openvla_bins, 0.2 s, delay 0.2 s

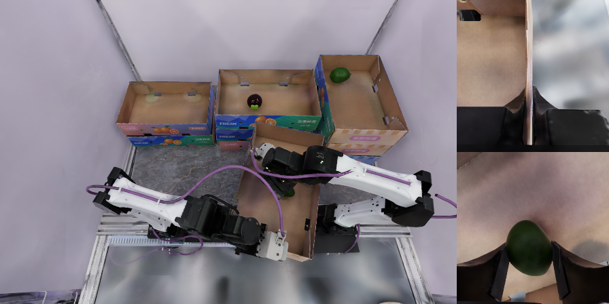R 166 110 767, -25 18 95, 69 -65 30, 59. L 96 272 659, 74 48 47, -28 86 -42, 4. Camera 955, -5 -49 -87

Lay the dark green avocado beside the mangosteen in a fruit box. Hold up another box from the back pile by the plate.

128 128 128 128 128 128 229 128 128 128 128 128 128 3
